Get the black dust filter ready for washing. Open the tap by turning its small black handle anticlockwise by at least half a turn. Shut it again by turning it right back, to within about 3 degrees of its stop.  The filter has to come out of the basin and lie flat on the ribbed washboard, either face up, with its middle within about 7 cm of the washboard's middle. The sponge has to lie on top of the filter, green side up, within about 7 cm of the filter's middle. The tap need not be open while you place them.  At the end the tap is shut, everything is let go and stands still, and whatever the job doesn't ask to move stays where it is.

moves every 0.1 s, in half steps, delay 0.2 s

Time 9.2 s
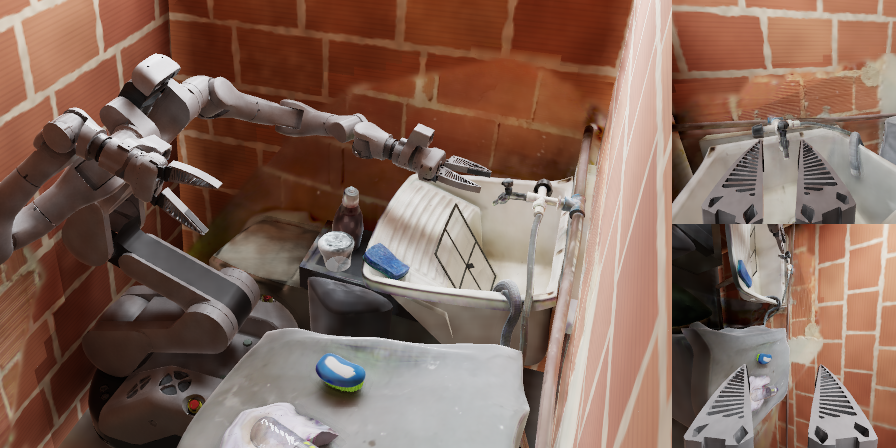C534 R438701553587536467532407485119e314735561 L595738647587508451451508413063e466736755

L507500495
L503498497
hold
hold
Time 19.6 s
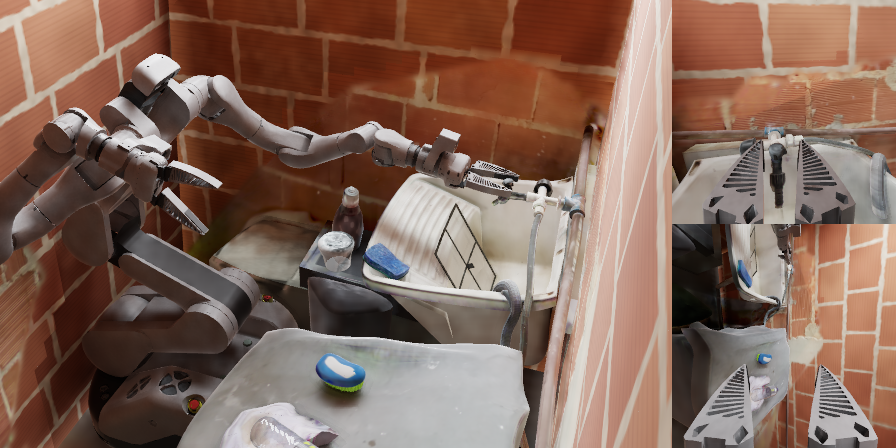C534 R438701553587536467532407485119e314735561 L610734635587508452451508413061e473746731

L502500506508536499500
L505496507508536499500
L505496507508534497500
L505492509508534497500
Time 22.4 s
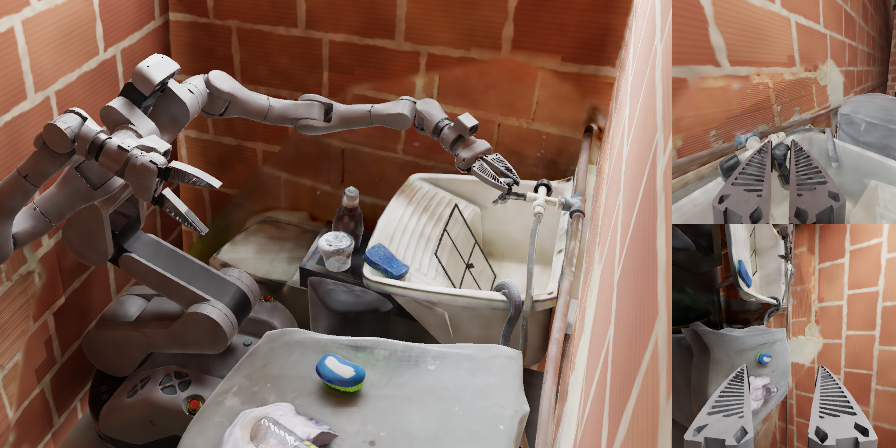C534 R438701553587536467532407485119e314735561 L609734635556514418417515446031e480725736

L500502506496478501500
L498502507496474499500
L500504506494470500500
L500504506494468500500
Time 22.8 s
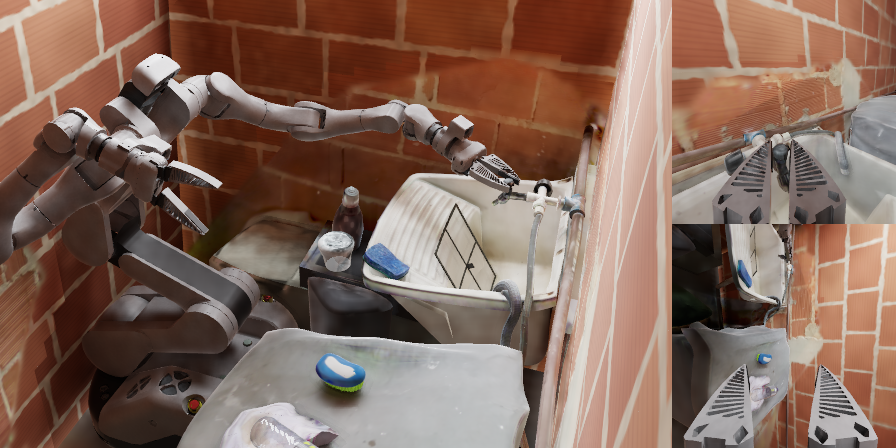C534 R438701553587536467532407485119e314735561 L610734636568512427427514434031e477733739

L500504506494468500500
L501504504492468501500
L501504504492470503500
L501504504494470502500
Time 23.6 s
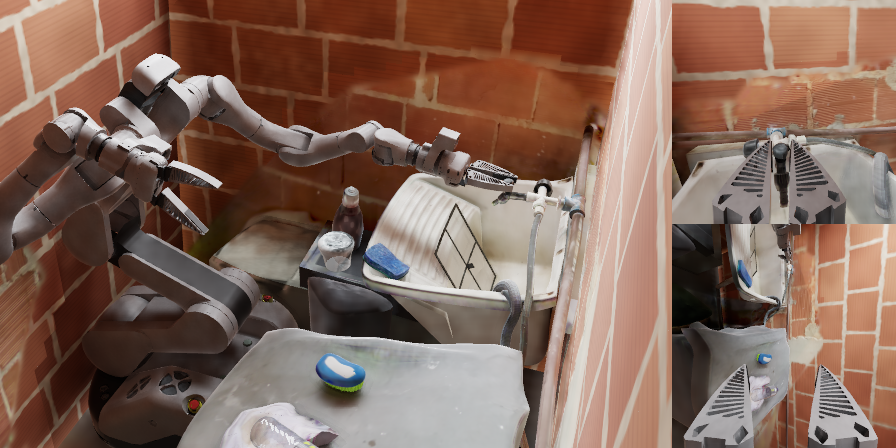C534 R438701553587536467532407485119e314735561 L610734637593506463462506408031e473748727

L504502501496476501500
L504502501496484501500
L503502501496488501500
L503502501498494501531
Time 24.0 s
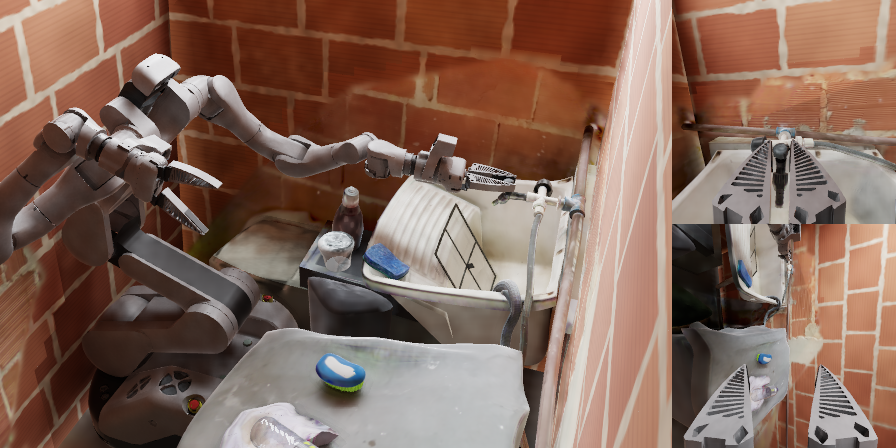C534 R438701553587536467532407485119e314735561 L611734638597506478478503402031e473751718

L502502499500498500531
L499500498500500500518
hold
hold
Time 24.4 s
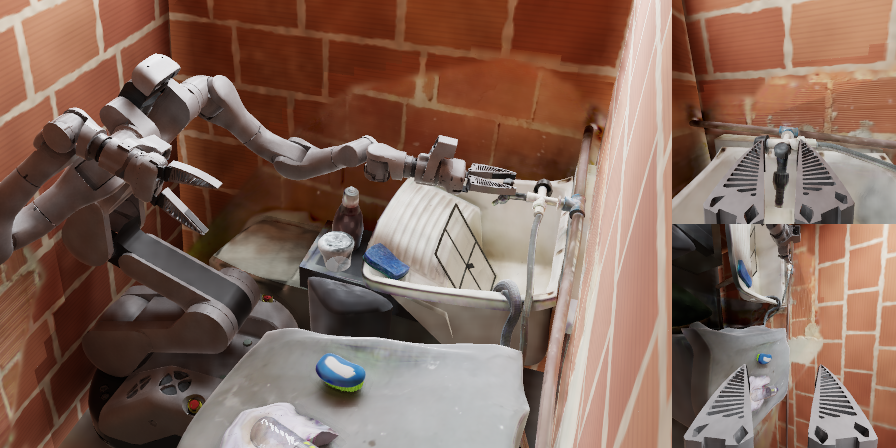C534 R438701553587536467532407485119e314735561 L611734639598506481481503402060e473751715

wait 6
L499500496502510499500
L498500494504522501500
L499504503506530500500
L502504510508532499500
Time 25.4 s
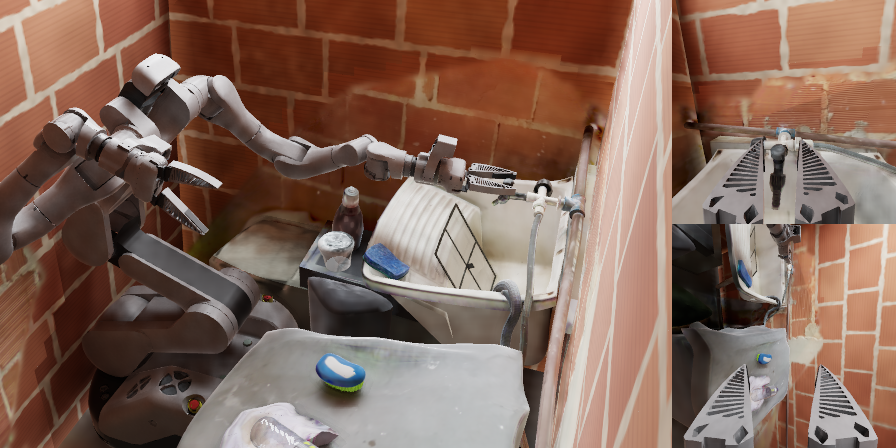C534 R438701553587536467532407485119e314735561 L610734636596506473473504404061e473750719

L504504511508534499500
L505500513506534500500
L505498515506532500500
L505496515508532499500
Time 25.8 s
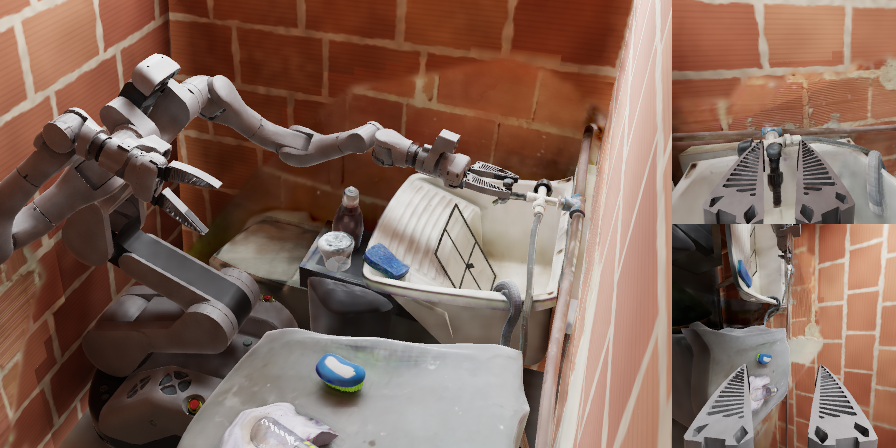C534 R438701553587536467532407485119e314735561 L609735634586508450449508414061e473745731

L506496511508534499500
L507494512506534498500
L507492512506532498500
L509492512508532497500
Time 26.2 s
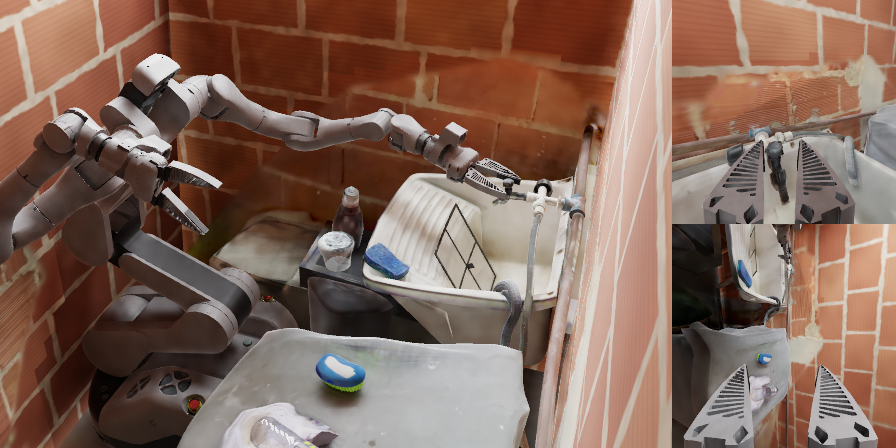C534 R438701553587536467532407485119e314735561 L609735634571511430429512430061e476736738

L509488512506530498495
L509482512504526499495
L506482506501514497495
L508482504499502498495
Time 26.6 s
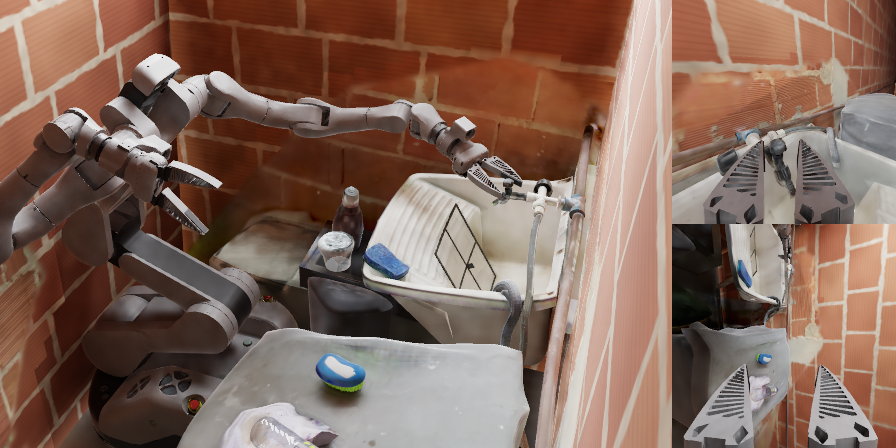C534 R438701553587536467532407485119e314735561 L609737635553515417415514449055e480726736

L502496499500500500495
L500502500500500500495
L501502502500500500495
L501502502502500499495
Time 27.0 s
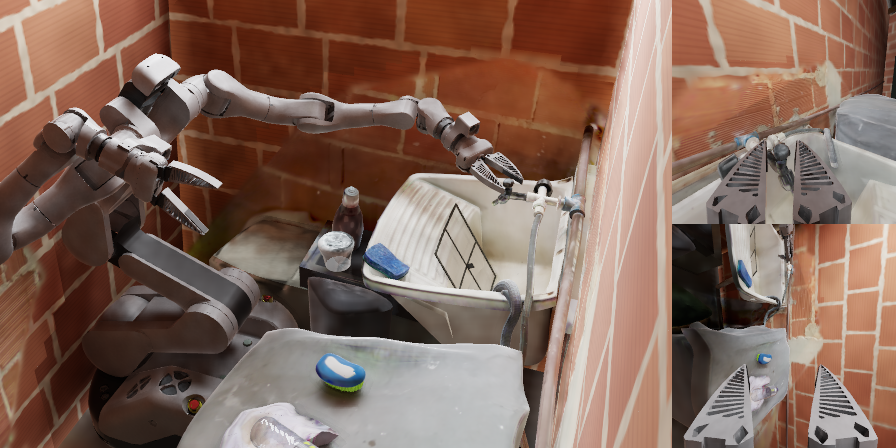C534 R438701553587536467532407485119e314735561 L609734635552514416415515449049e482722734

L501502502502500499495
L498500501500500500495
L498500501500500500495
L501500502500500500495
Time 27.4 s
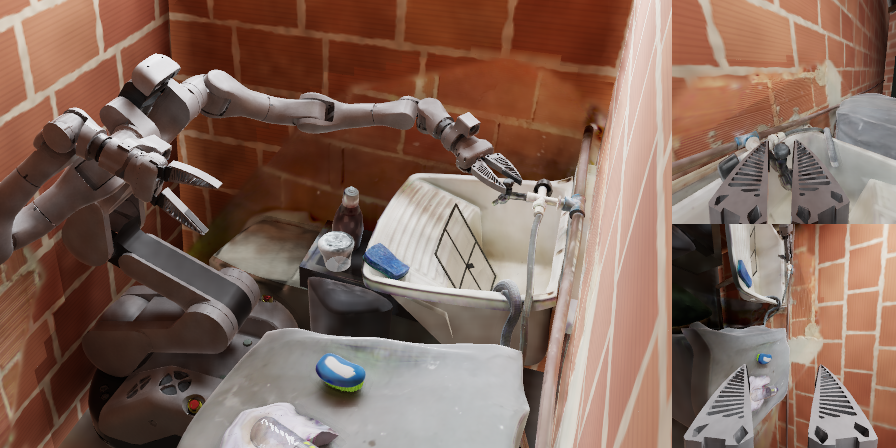C534 R438701553587536467532407485119e314735561 L609734635552515416415516450040e482722734

L503500501500500500495
L500498500500500500495
L499498498500500500495
L500500500500500500495
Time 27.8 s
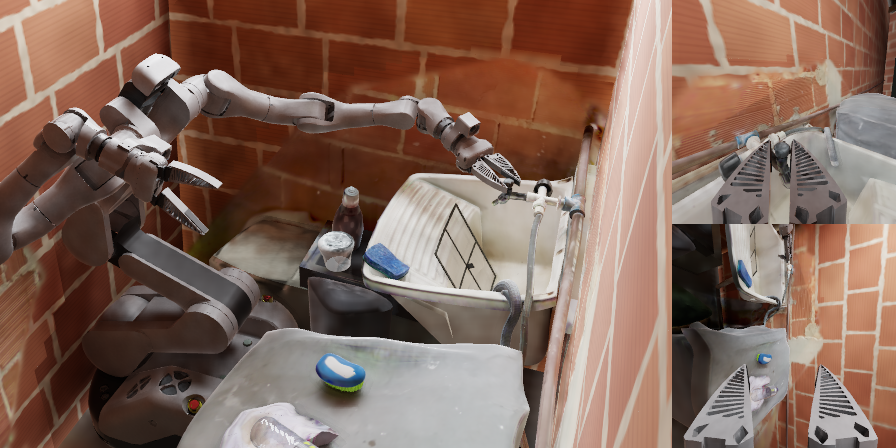C534 R438701553587536467532407485119e314735561 L609734635552515416415515450032e482722734

L501502502500500500495
L501502502500500500495
L501502502500500500495
L501502502498496501509
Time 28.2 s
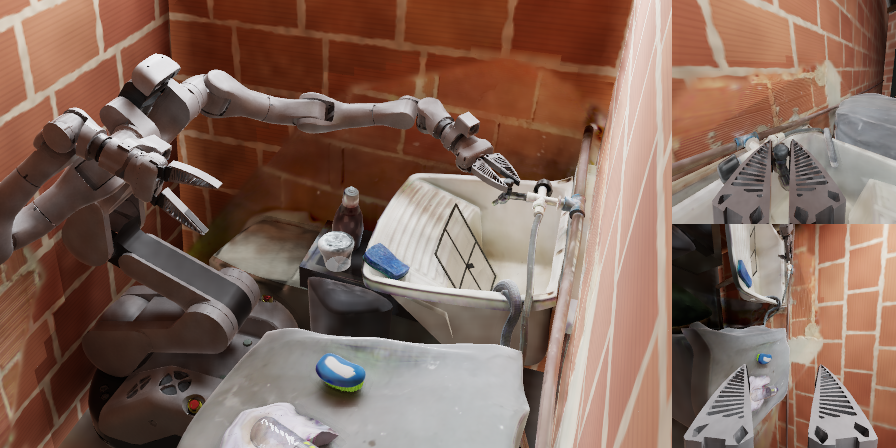C534 R438701553587536467532407485119e314735561 L609734635552514416415516450031e482722734

L501502502498492501500
L501504504498488501500
L501504504498486501500
L499504504496480501500
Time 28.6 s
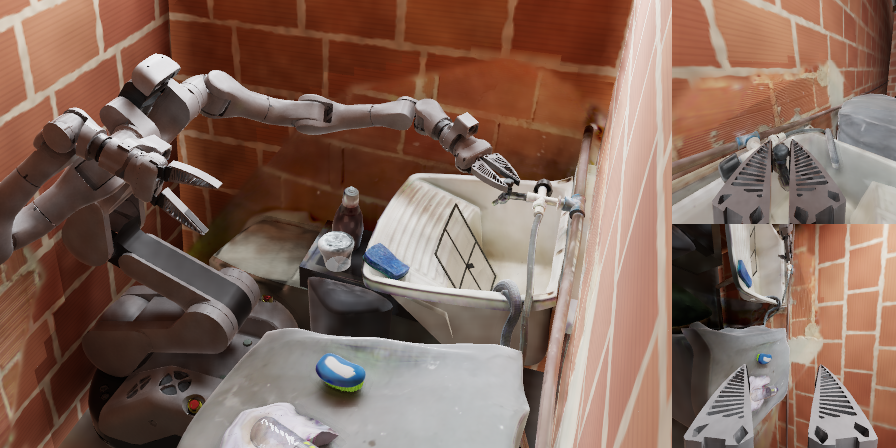C534 R438701553587536467532407485119e314735561 L609734635556514418417515446031e480725736

L500504506496476501500
L498504507496474499500
L498504505494470500500
L499506504494468500500
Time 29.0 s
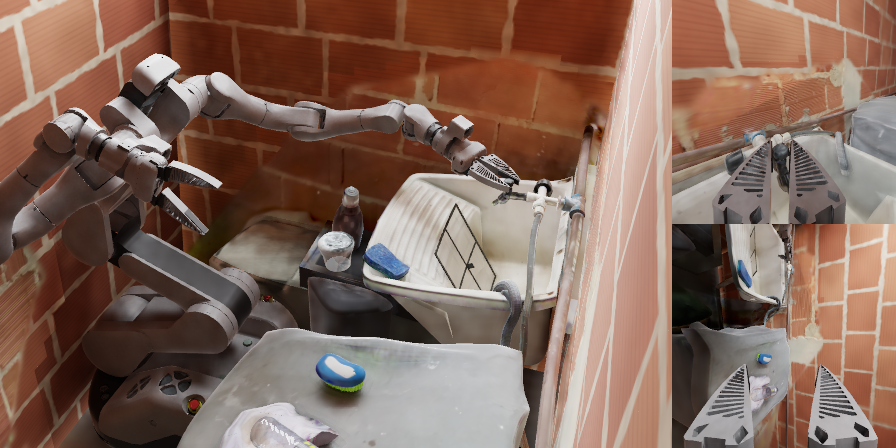C534 R438701553587536467532407485119e314735561 L610734636568512428427513433031e477733739

L499506503494468500500
L501504502494468502500
L501504502494468502500
L499504503494470500500
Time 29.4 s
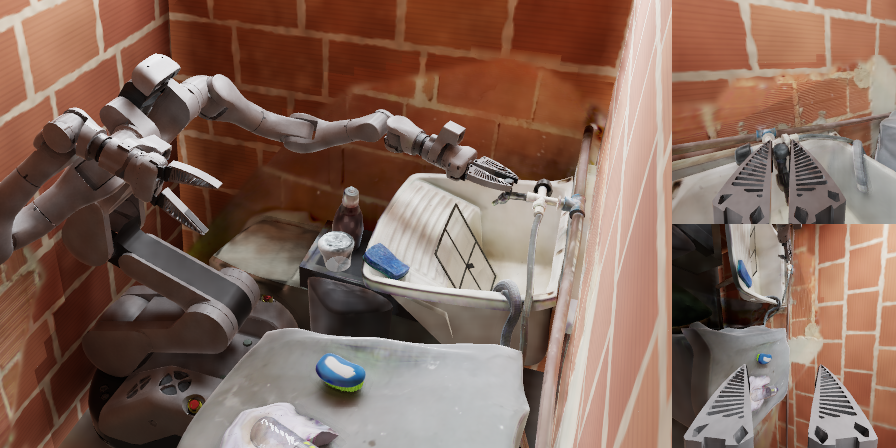C534 R438701553587536467532407485119e314735561 L610734637583509445444510418030e474742736

L498504501494470500500
L500504500494468502500
L500504500494468502500
L498504501494468500500
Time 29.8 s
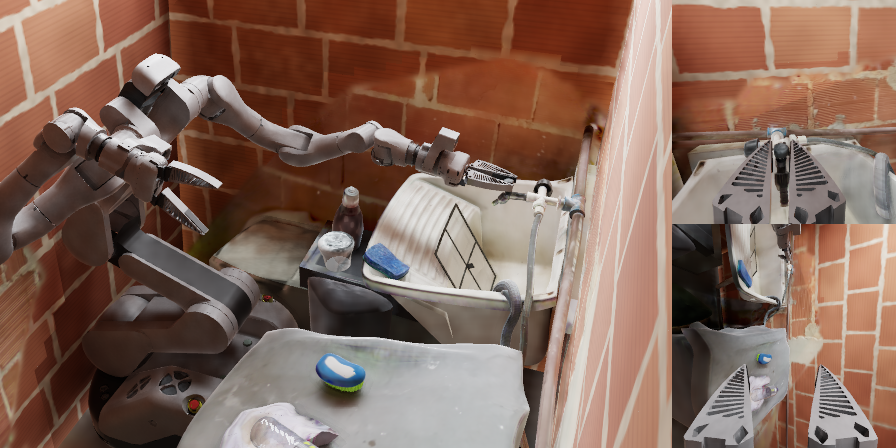C534 R438701553587536467532407485119e314735561 L610734638593507464463506407030e473749726

L500502500494468500500
L500502500494468500500
L499500498494470500500
L499500498492470501500
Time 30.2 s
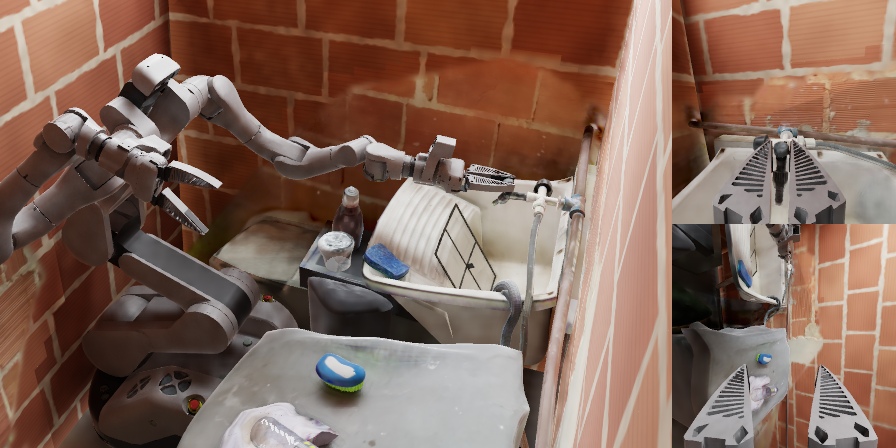C534 R438701553587536467532407485119e314735561 L610734638599506485485502401030e472751713

L499500498492468503500
L499498498494468502500
L501498497494468500500e493460405
L502496499494472500500e493458415
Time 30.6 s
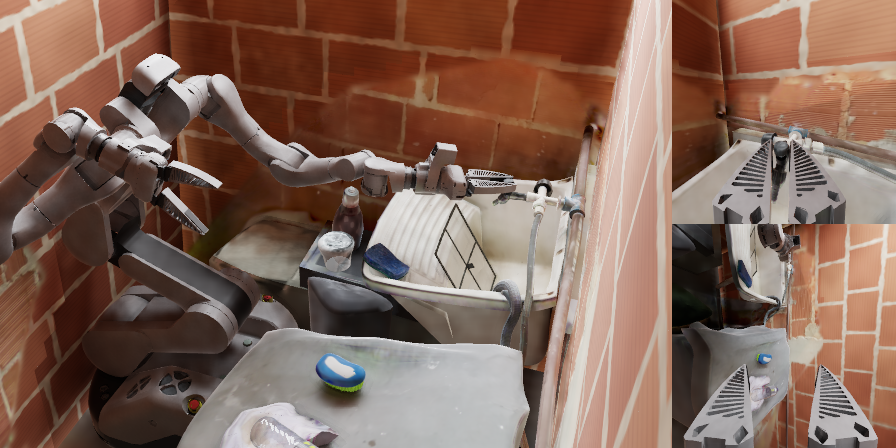C534 R438701553587536467532407485119e314735561 L610735639600506507508498400030e472747697

L497498497494476500500
L499496498496484499500
L501494497498488501500
L502492499498494501500
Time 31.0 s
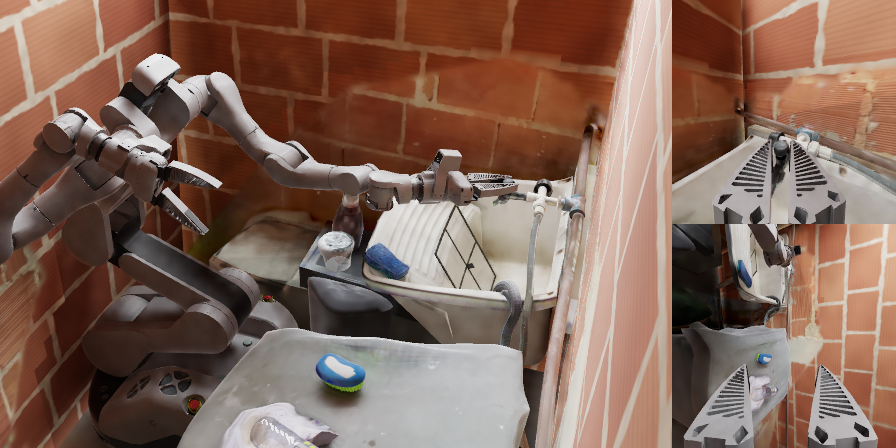C534 R438701553587536467532407485119e314735561 L610735640597507523524495403030e472739684

L499490498
L499492498
hold
hold
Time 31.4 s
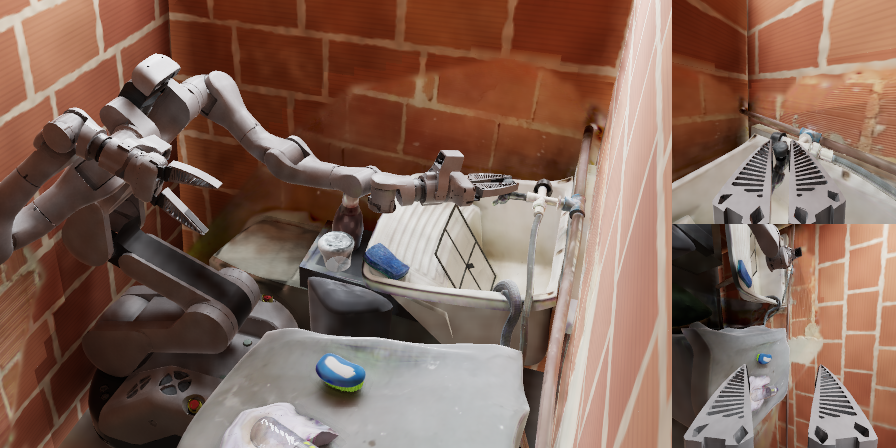C534 R438701553587536467532407485119e314735561 L610734640596507526527494404030e473735682

hold
L501500497500500500532
L501500497500500500532
L500498500499500498519
hold
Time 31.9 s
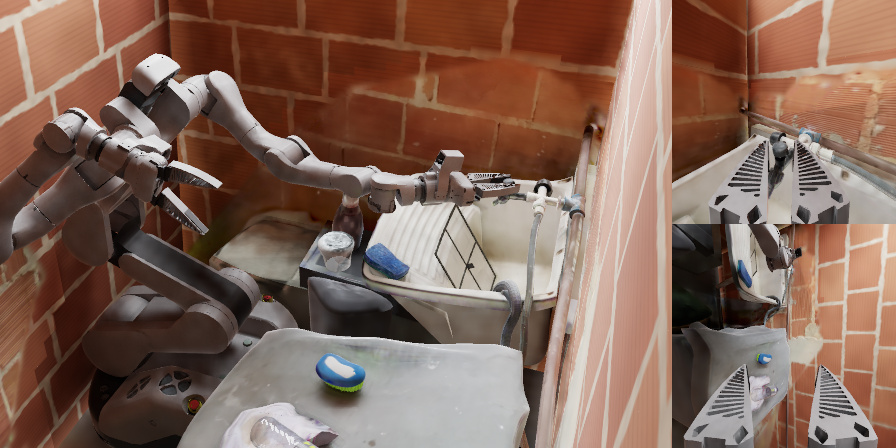C534 R438701553587536467532407485119e314735561 L610734639596507526527494404059e473735681

hold
hold
hold
L500500500502510499500
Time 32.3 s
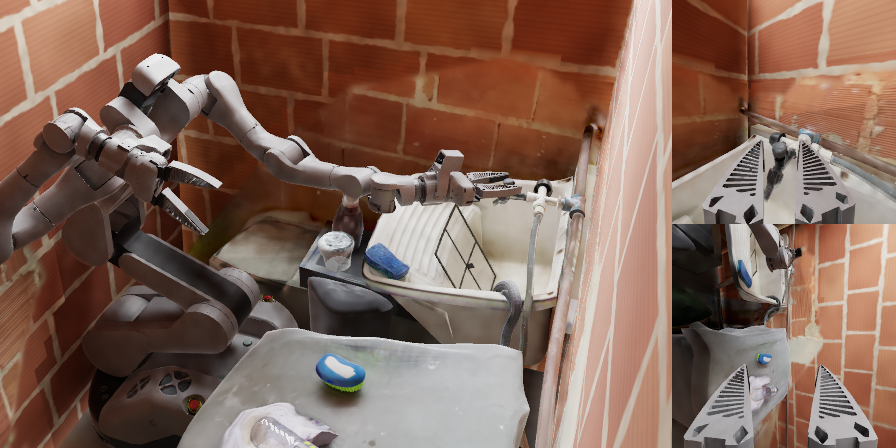C534 R438701553587536467532407485119e314735561 L610734639596507526527493404061e473737683

L501502497504520501500
L499510503507528502500
L499514503509532501500
L498512505509534501500
L499512504509534501500e487548575
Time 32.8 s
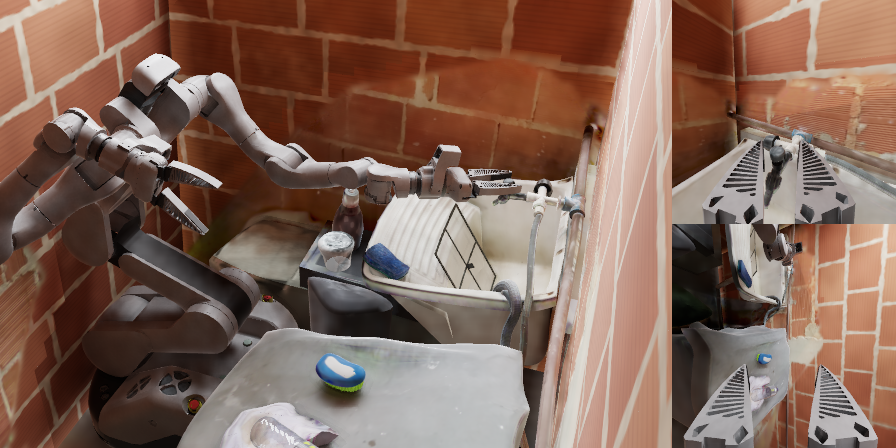C534 R438701553587536467532407485119e314735561 L611733638600505508508497400061e471746693

L500508506507534502500e490536574
L498510505507534502500
L498506505508532499500
L501506508508532499500
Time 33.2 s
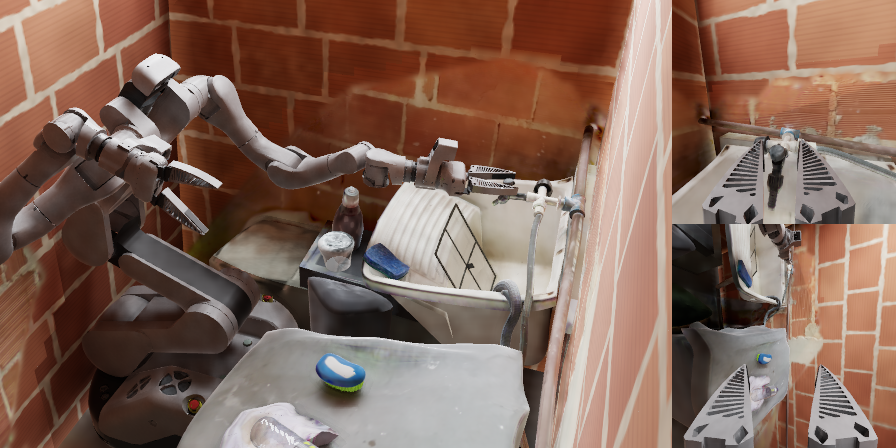C534 R438701553587536467532407485119e314735561 L611733636598506482482501402061e470754708

L501506508509534501500
L502504510508532499500
L502502510506528500495
L503500508504526501495
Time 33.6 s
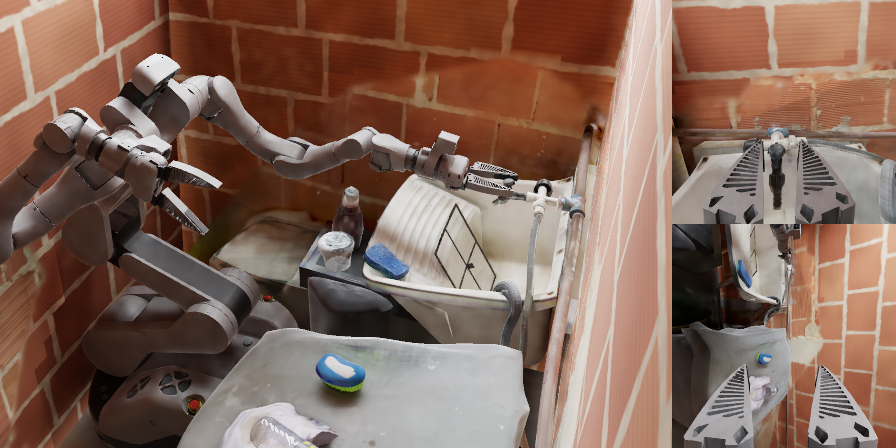C534 R438701553587536467532407485119e314735561 L610734636591507459459507409061e471752722

L503496509502514499495
L506494511502502499495
L500498500500500500495
L499500498500500500495
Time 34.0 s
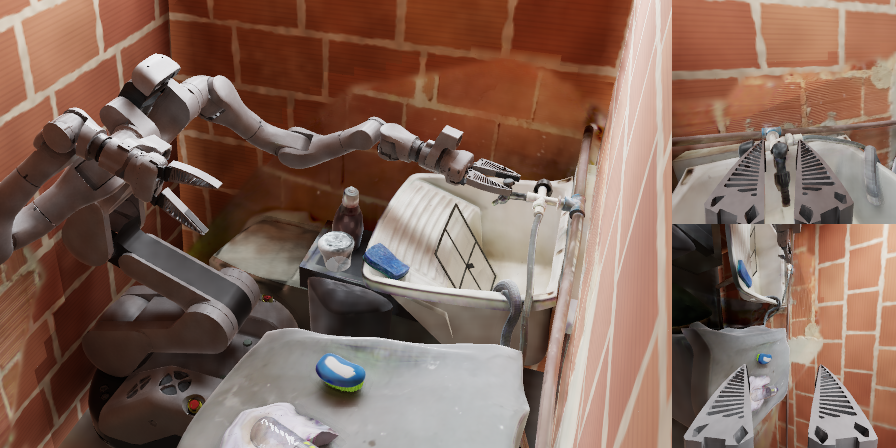C534 R438701553587536467532407485119e314735561 L611734637586508450449509414053e472749729

L499502498500500500495
L499502498500500500495
L500500500500500500495
L500500500500500500495
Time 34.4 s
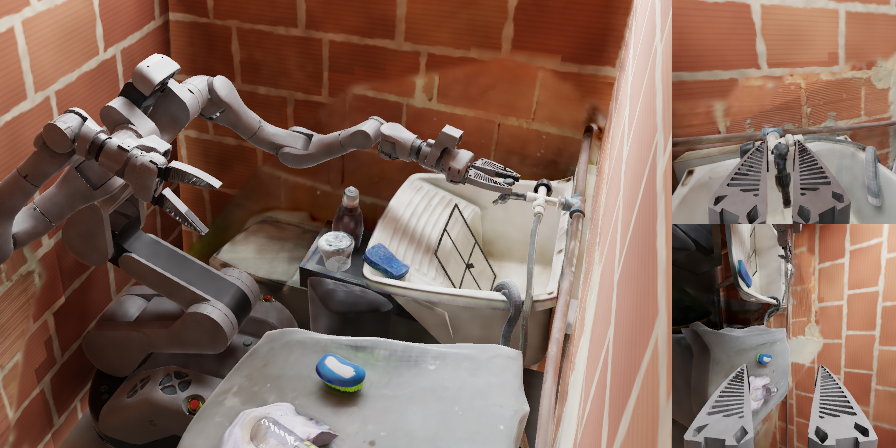C534 R438701553587536467532407485119e314735561 L611734637586508450449509414045e472749729

L500500500500500500495
L500500500500500500495
L500500500500500500495
L500500500500500500495
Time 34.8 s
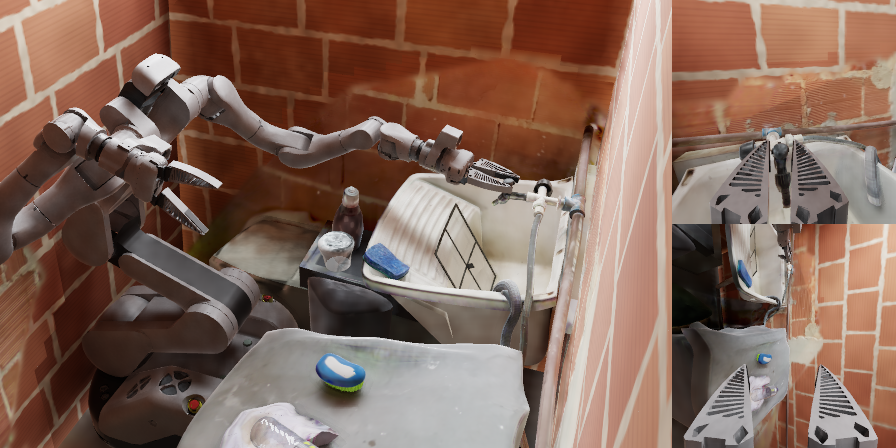C534 R438701553587536467532407485119e314735561 L611734637586508450449509414037e472749729

L500500500500500500495
L499500498500500500495
L499500496498502501495
L499500496498502501495
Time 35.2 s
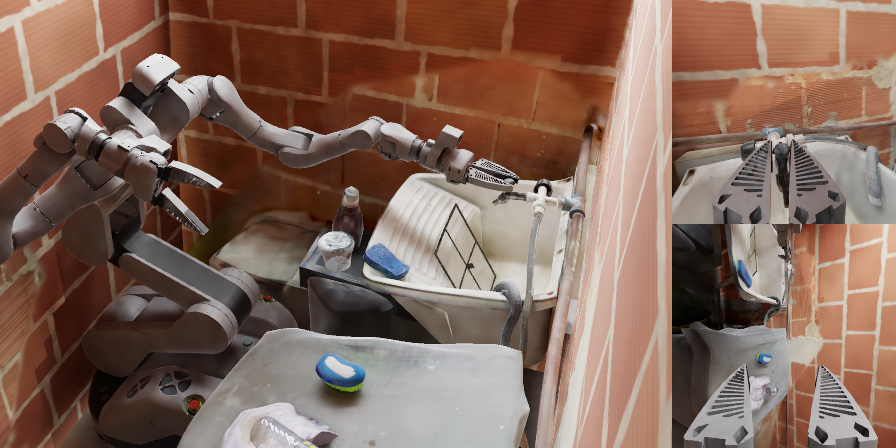C534 R438701553587536467532407485119e314735561 L611734637586508450450509414031e472749730

L499500496500500500495
L497500499500498500509
L497500499498494501500
L497500499498490501500
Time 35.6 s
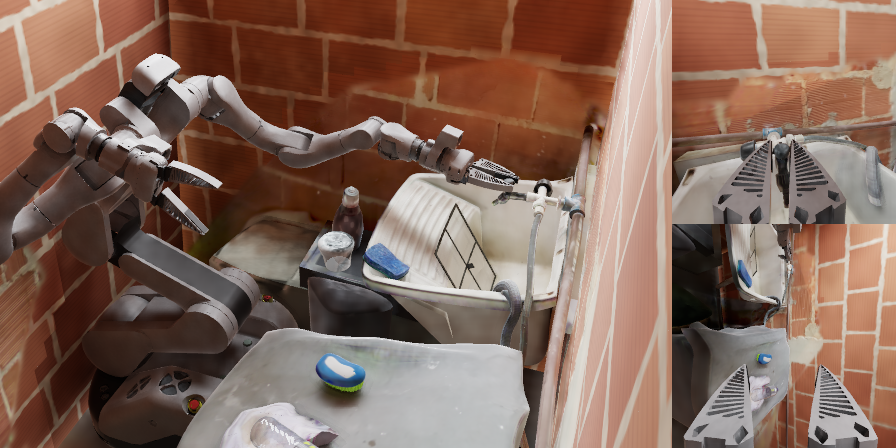C534 R438701553587536467532407485119e314735561 L611734637586508450450509414031e472750729

L497502499498486501500
L497502499496482501500
L496502499496480501500
L496502499496476499500
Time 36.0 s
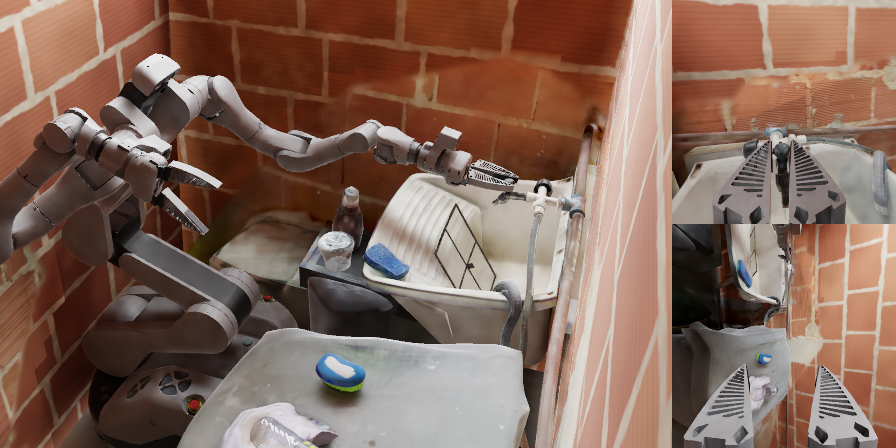C534 R438701553587536467532407485119e314735561 L611734637591507459458507409031e471752724

L496502499496472499500
L497502499494470500500
L499500498494470500500
L499500498494470500500
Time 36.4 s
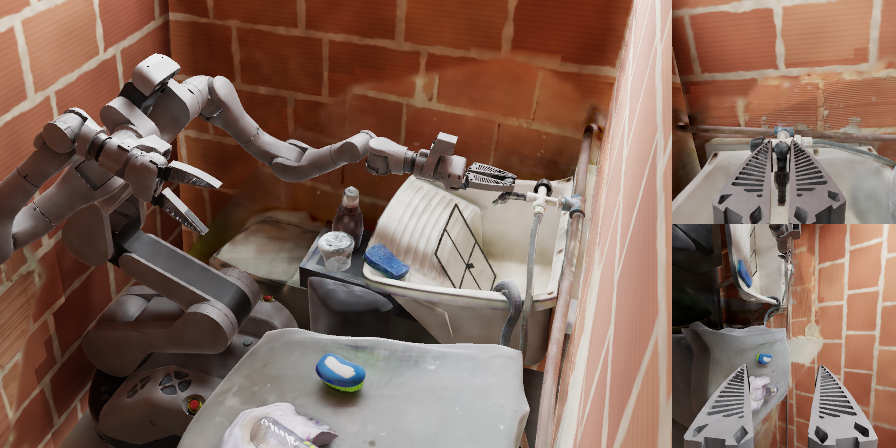C534 R438701553587536467532407485119e314735561 L610734638597506477477504403031e470755714

L499500498494470502500
L499498498494470502500
L499498498494470500500
L499498498494470500500
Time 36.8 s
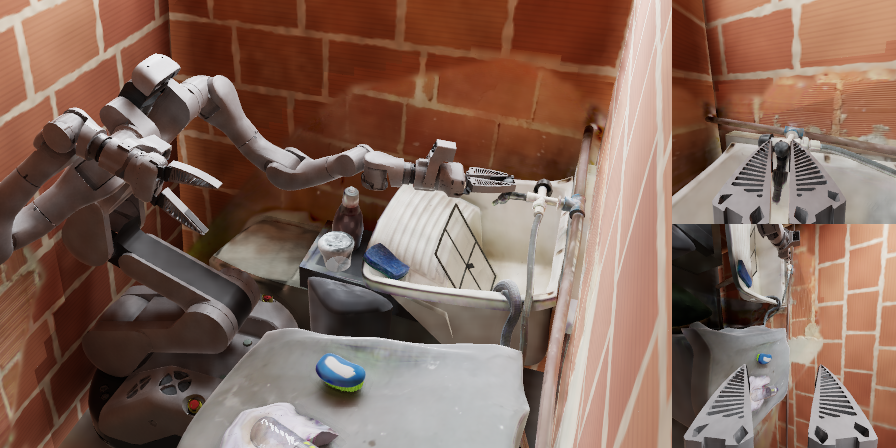C534 R438701553587536467532407485119e314735561 L610734639600506498498500400031e469752700

L501498497494470500500
L501496497494474502500
L501494497494480502500
L503494497496486499500
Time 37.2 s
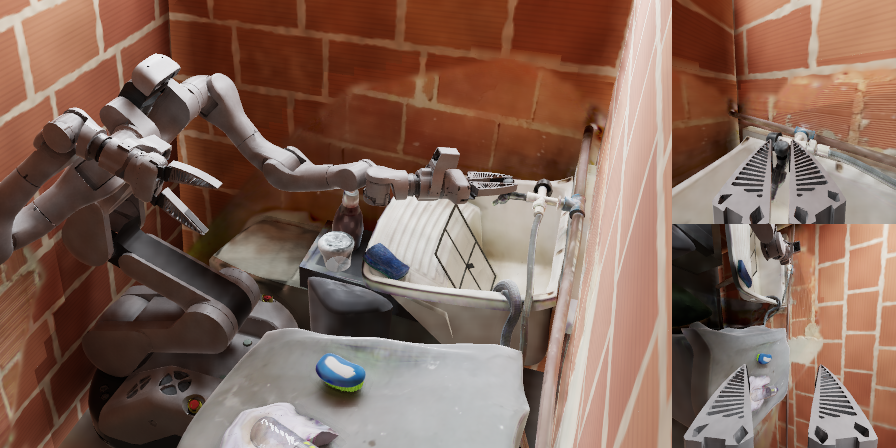C534 R438701553587536467532407485119e314735561 L610735640598506518519496402031e471744687

L503494497497488499500
L503494497
L501494496
L501494496
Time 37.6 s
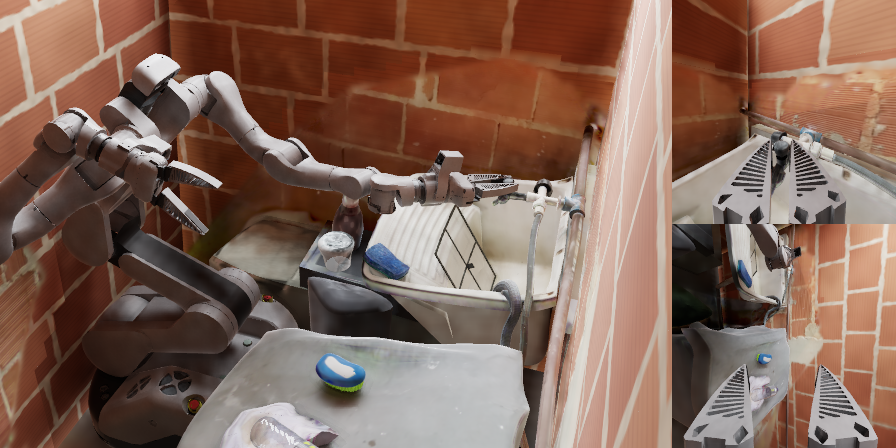C534 R438701553587536467532407485119e314735561 L610735640596507527528494404031e472736681

L501494496
L501494496
L501494496
L501494496
L501494496
L501494496500504500500
L501494496500506500500
L500494494502512499500
L500494494504516499500
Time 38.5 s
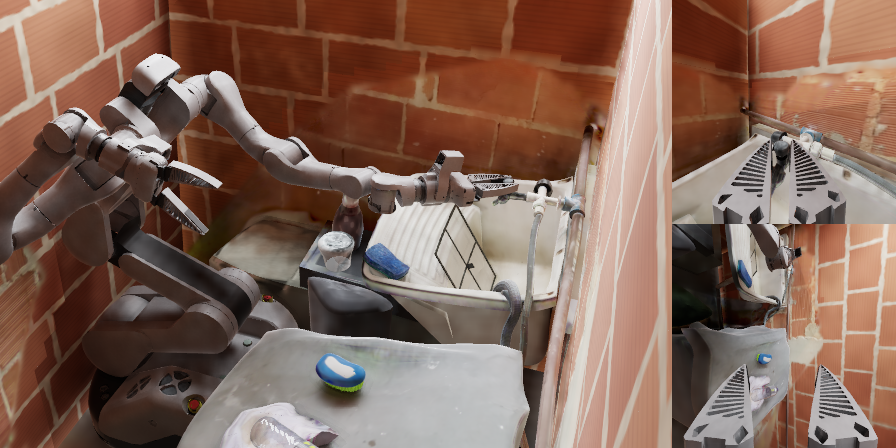C534 R438701553587536467532407485119e314735561 L610735640596508526526494404031e472738682

L498496494503520497500
L497496492504524499500
L497496492506528498500
L497498492506532498500
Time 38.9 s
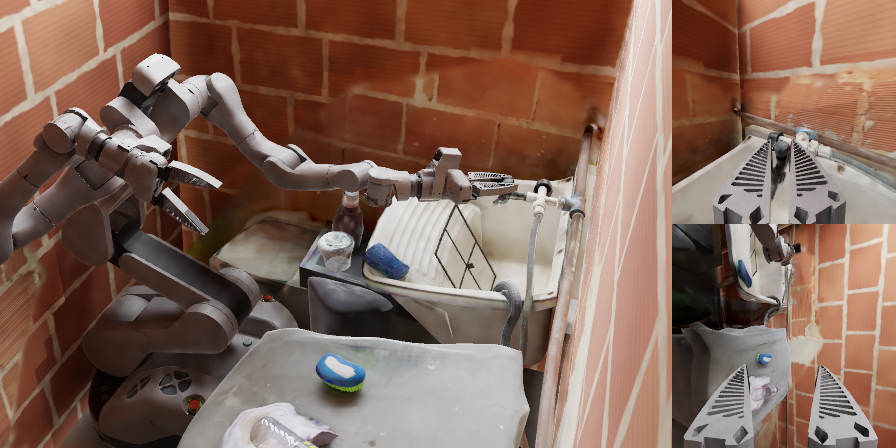C534 R438701553587536467532407485119e314735561 L611735640599507514514496401031e470746690

L498498494506534498500
L498498494506534500500e492532567
L498498494506534500500e496522565
L496498495506532500500
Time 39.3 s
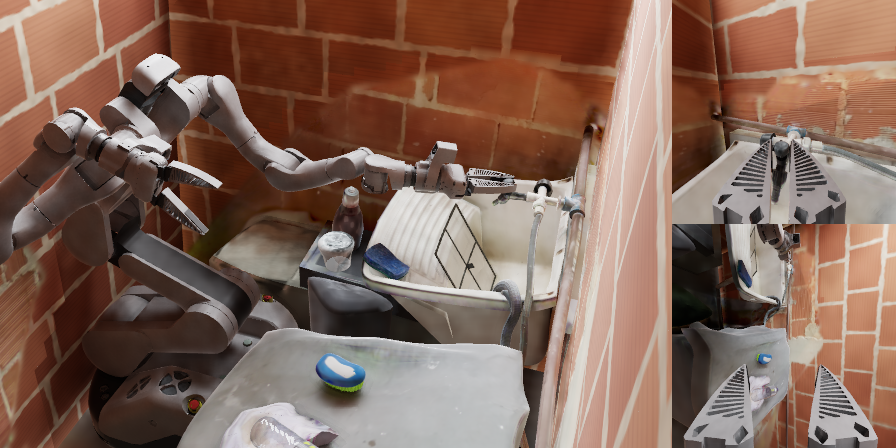C534 R438701553587536467532407485119e314735561 L611735639599506492492500400031e469754703

L496498495506532500500
L496498495506534500500
L497498497506534498500
L497498497506534498500
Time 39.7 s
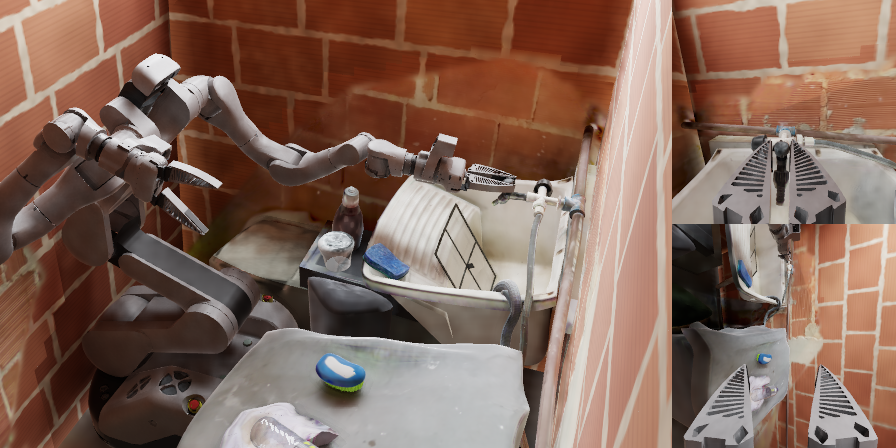C534 R438701553587536467532407485119e314735561 L611735638595507470470505405031e469755716

L497498497506532500500
L497498497506532500500
L499498496506532500500
L499498496506534500500
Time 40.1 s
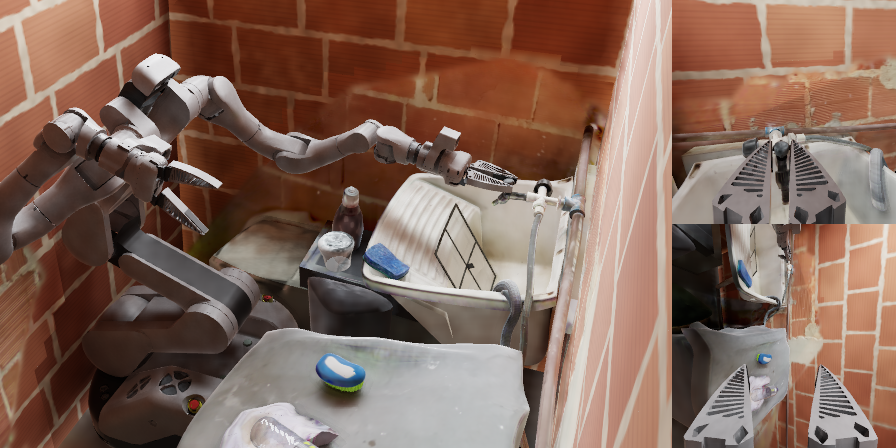C534 R438701553587536467532407485119e314735561 L610735637586508450449509414031e471750728

L497498497506534500500
L497498499506532500500
L499496498506532500500
L499496496506532500500
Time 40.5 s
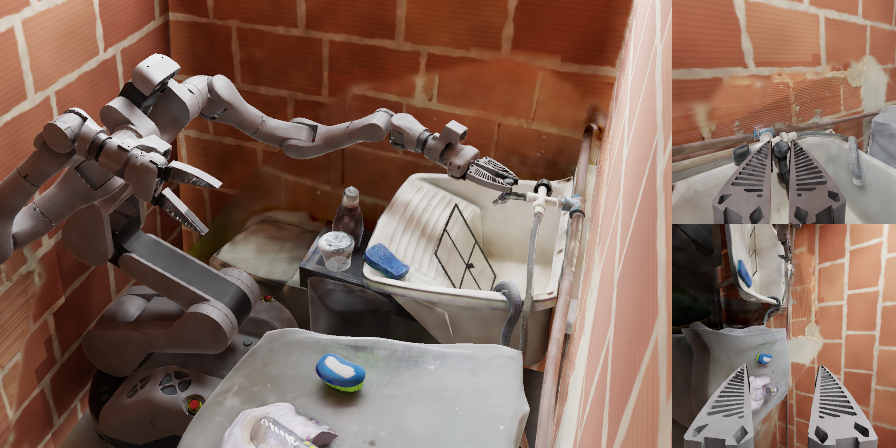C534 R438701553587536467532407485119e314735561 L610735636572511432431513429031e474741735

L499496498504528501500
L501496496504524501500
L501496496504516501500
L502496495504512499500
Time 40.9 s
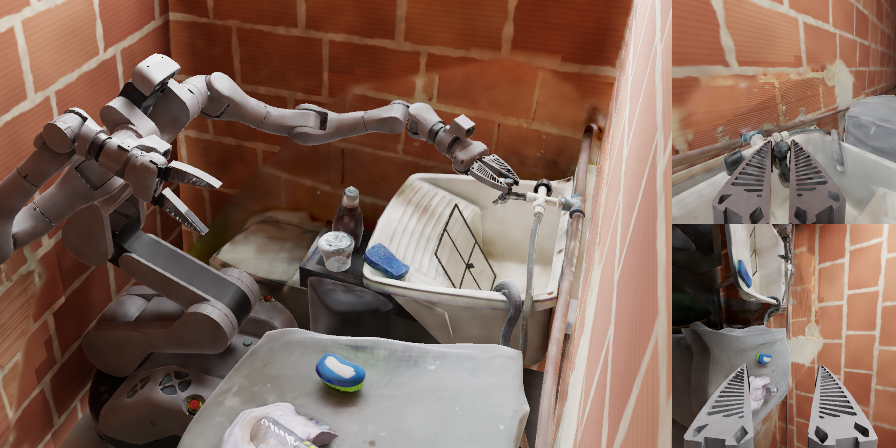C534 R438701553587536467532407485119e314735561 L609735636557513419418514445031e479731735

L502496495502506499531
L501494497500502500531
L500496500500500500518
hold
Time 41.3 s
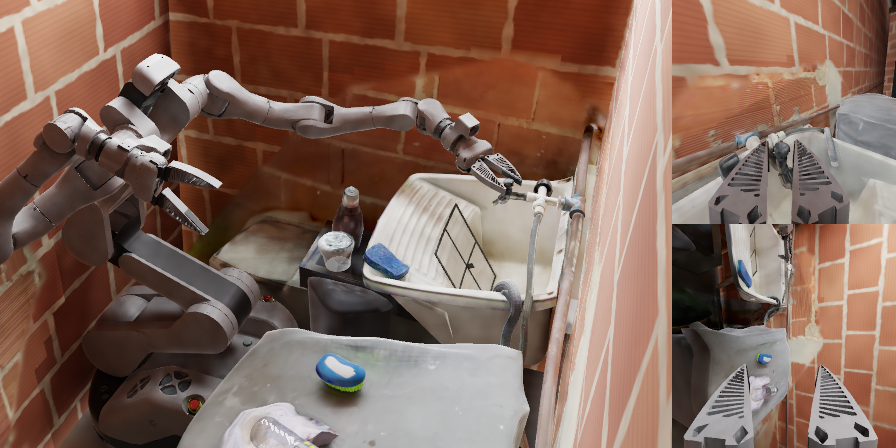C534 R438701553587536467532407485119e314735561 L609734635553514416415515449059e482725732

hold
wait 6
L500500500497488499500
L503500501496476499500
L494516500494468502500
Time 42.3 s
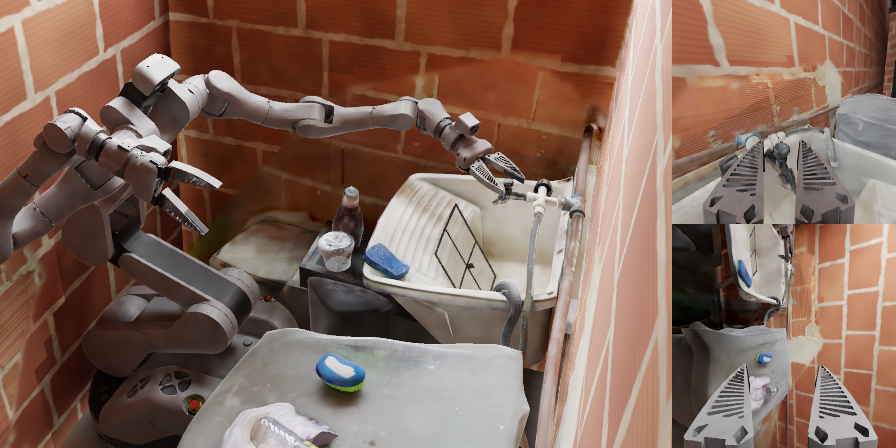C534 R438701553587536467532407485119e314735561 L611732636556513418417515446061e480728733

L494520500494464502500
L489522493492464503500
L490518491492464503500
L490514491492462503500
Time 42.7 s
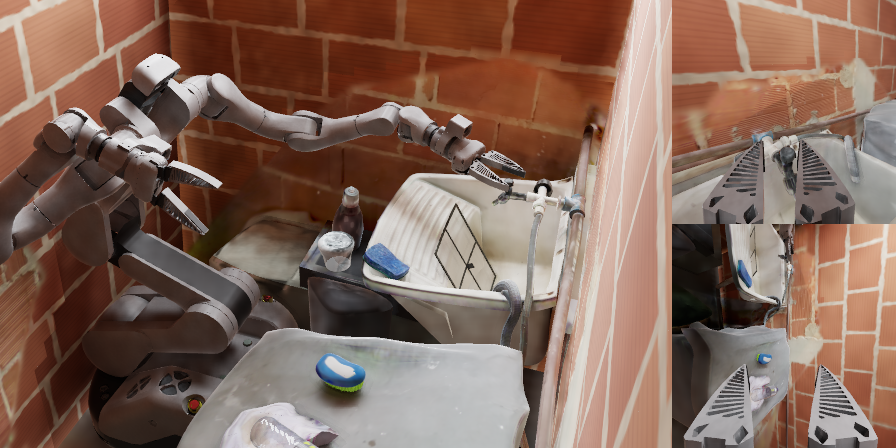C534 R438701553587536467532407485119e314735561 L612732638576509435435513426061e475741734

L493510492492462503500
L492508490491464503500
L494508489490464502500
L494506489490462502500
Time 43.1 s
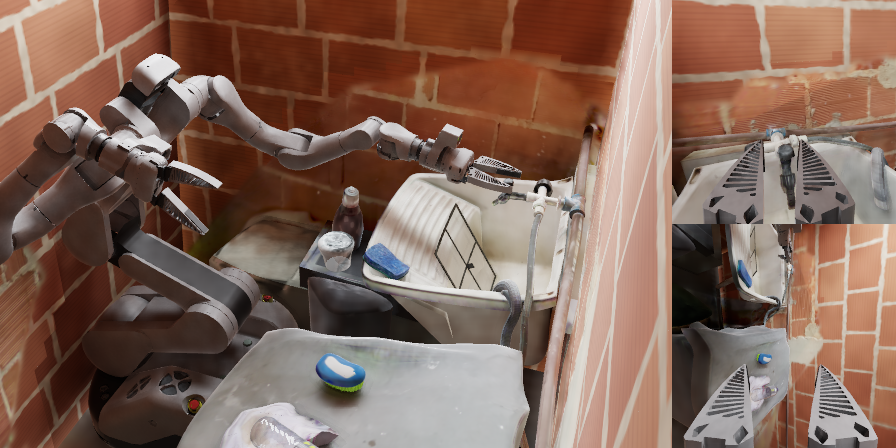C534 R438701553587536467532407485119e314735561 L612733639591507459458508410061e471751724

L493506486490462502500
L493504488490464502500
L495500487490464502500
L495500487492462501500
